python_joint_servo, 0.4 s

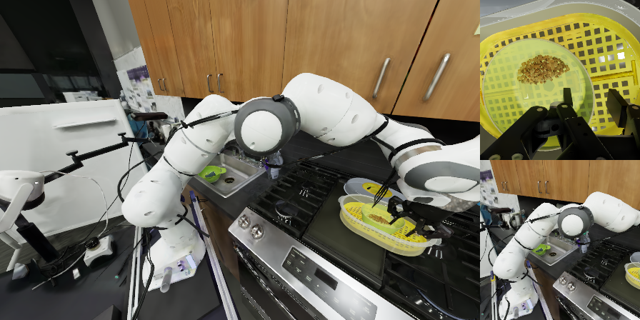R joints -28 44 -7 -74 21 117 137, 657 -370 295, 17 18 -97, -1 -98 -18, 42. Camera 40 -426 753, 40 79 -47, 88 -47 -4
arm.servo_j([-0.490, 0.774, -0.131, -1.285, 0.374, 2.046, 2.396])
arm.gripper.move(0.042)

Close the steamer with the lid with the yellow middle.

arm.servo_j([-0.500, 0.710, -0.136, -1.275, 0.365, 1.985, 2.403])
arm.gripper.move(0.045)
